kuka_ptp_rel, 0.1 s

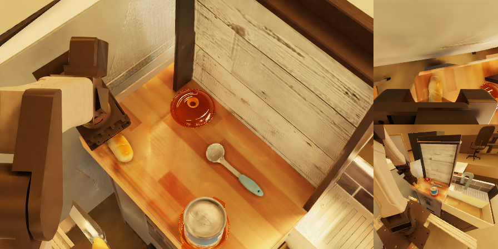R joints 45 112 60 -15 -5 -36, 278 259 29, 21 33 -92, 97 -18 16, 28. Camera 107 -119 806, 33 35 -88, 73 -69 0

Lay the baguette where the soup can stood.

PTP_REL {A1 0.05, A2 -0.17, A3 -0.43, A4 0.33, A5 -0.01, A6 0.04}
GRIP(44.2)
